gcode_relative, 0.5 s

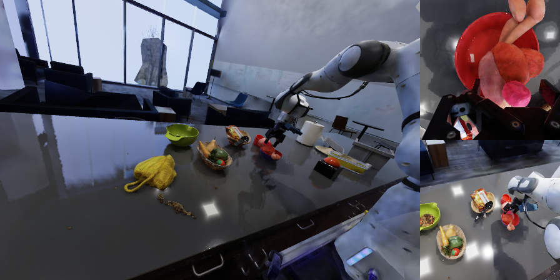R 606 -229 82, 0 25 -97, 9 96 25, 84. Camera -10 592 425, 79 -47 -40, -41 -88 22

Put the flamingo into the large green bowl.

G91 G1 X-0.1 Y3.1 Z-10.7
